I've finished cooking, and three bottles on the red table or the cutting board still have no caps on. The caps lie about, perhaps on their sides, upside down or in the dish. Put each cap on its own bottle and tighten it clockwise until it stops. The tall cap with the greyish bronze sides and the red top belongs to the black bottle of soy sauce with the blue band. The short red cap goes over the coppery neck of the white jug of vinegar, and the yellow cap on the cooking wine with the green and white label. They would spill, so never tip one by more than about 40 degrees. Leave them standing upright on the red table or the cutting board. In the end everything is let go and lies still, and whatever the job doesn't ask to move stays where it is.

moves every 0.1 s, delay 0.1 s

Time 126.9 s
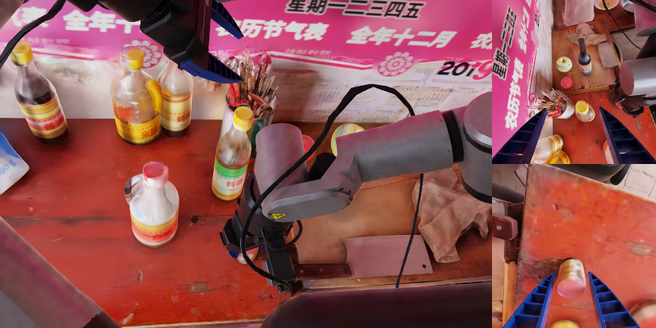C556 R529696329500600500406500465034e586591322 L512609365572568511501516401069e447567294

R500500500500500500467
R500500500500500500467
R500500500500500500467
R500494500
R500488500
R500488501
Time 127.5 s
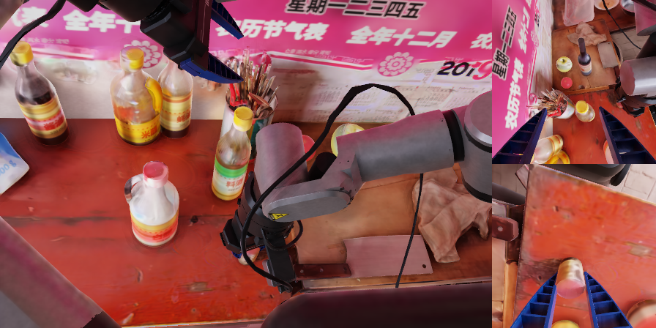C556 R529694329501600500406500465034e586590322 L512609365572568511501516401069e447567294

R500494502
R500498501
R500499502
R500499502
R500499502
R500499502
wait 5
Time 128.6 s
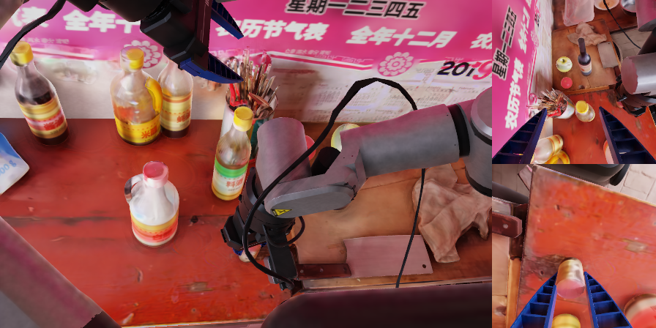C556 R529693329500600500406500465034e588587323 L512609365572568511501516401069e447567294

R504496505e503497501
R516485519501499498490e511488505
R531469535502499496490e520476507
R542453547502499496490e528464508
R549439550502498496490e535456506
R551428548501497497490e539452501
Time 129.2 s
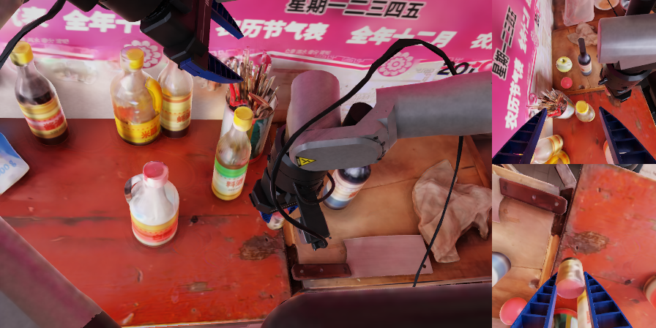C556 R546674347507600501408507462034e598575325 L512609365572568511501516401069e447567294

R549422539500496500490e542451495
R545421529500496503490e543453489
R539426518500495504490e540458485
R530436510501495505490e533466483
R522450504501496505490e526475485
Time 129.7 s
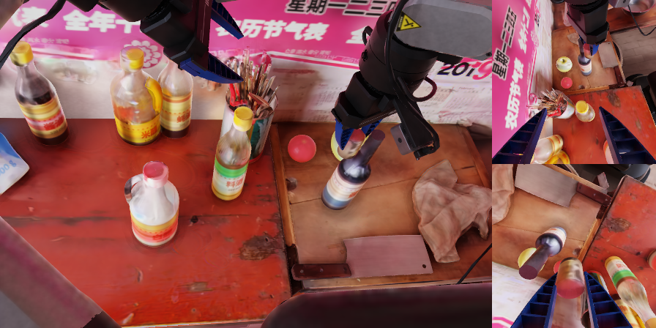C556 R567637359502600500412502452034e616555322 L512609365572568511501516401069e447567294

R513470501500498503490e515486490
R505489500e505495496
hold
hold
hold
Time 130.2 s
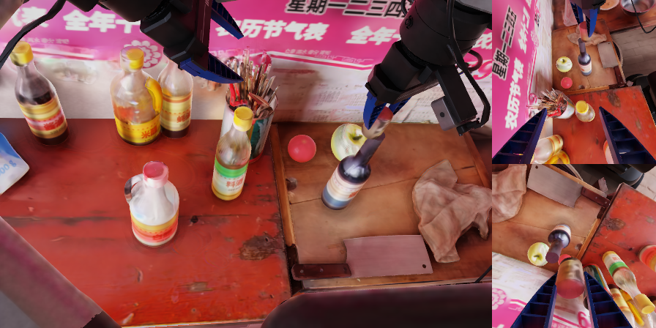C556 R570629360500600500413500451034e622549319 L512609365572568511501516401069e447568294

hold
L504504499e500502500
L514513496500502497500e500509502
L528525490499504492500e500518503
L542535483497505488500e500527504
L551541475496505486500e500535503
L557541468495503483500e499541500
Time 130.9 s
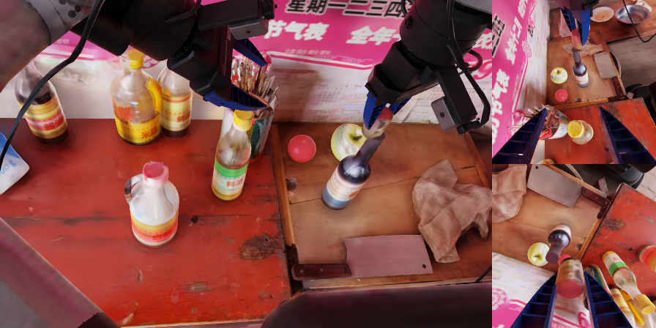C556 R570629360500600500413500451034e622549319 L528623360582557506498514401069e446578294

L558537461493501481500e499546495
L556532457491498480500e499548491
L552523457491495479500e499548486
L545515459490493480500e500546482
L537509464489491483500e501542479
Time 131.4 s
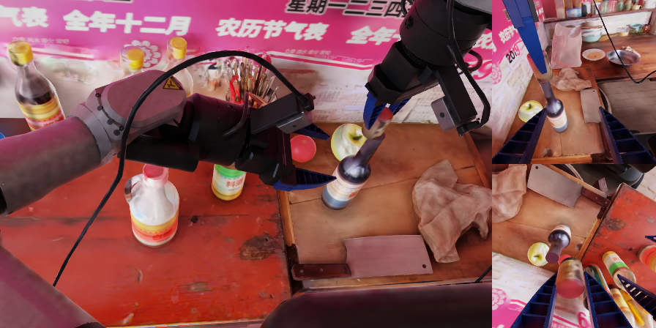C556 R570629360500600500413500451034e622549319 L556637341597525507507501400069e446599289

L530504470489491486500e501536479
L522500476491492489500e502529480
L515498484493493492500e501522484
L508497491496496495500e501513490
L504497497499498497500e501505496
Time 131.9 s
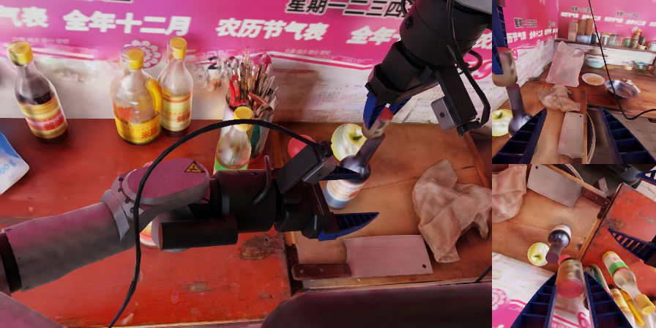C556 R570629360500600500413500451034e622549319 L566639330598510518519485403069e446613281

L501497501
hold
hold
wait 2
L502502502e503503501
L505507512504498499500e509512500
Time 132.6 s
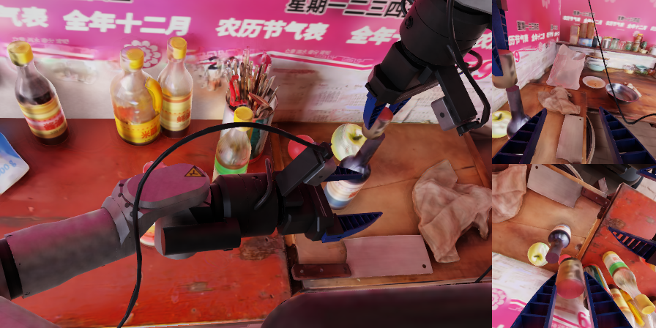C556 R570629360500600500413500451034e622549319 L567639330598508518520485403069e448617280

L507513527508494499500e518524497
L508519538509490498500e526534492
L507526544509486499500e534540487
L505536545507484500500e539541482
L501545543504483501500e544539479
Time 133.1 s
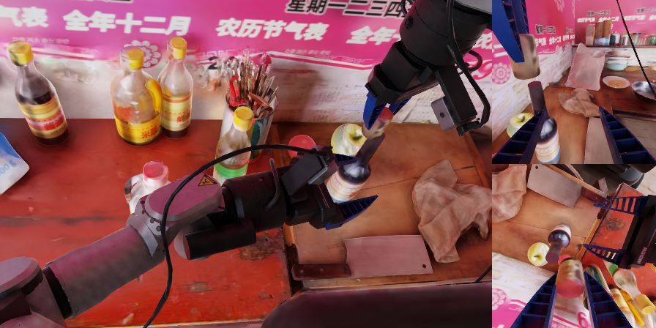C556 R570629360500600500413500451034e622549319 L571651348593504537537500407069e461630275

L498553535500483502500e545534476
L497556524498484503500e543527475
L497554513496487504500e538520477
L498544505495490503500e530513482
L498527503496494502500e518507489
